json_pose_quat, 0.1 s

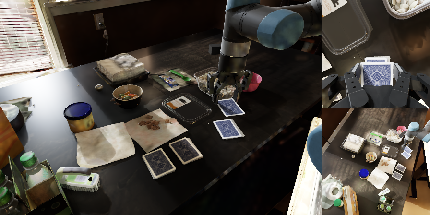R 374 -79 96, 0 0 -100, -69 -72 0, 58. Camera 190 499 473, 50 -64 -58, -80 -60 -3
{"arm": {"position": [0.374, -0.079, 0.096], "rotation": [0.001, -0.928, 0.373, 0.001], "gripper": 0.058}}

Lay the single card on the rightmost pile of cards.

{"arm": {"position": [0.365, -0.065, 0.044], "rotation": [0.001, -0.923, 0.384, 0.001], "gripper": 0.048}}
